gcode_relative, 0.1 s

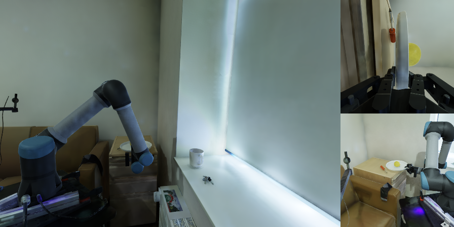R 639 123 79, 64 77 -1, 0 1 100, 10. Camera -195 -844 549, 79 60 -13, 61 -79 2

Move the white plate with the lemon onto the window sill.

G91 G1 X-1.3 Y-5.2 Z0.8 A0.1 B0.0 C-0.5 S0.0
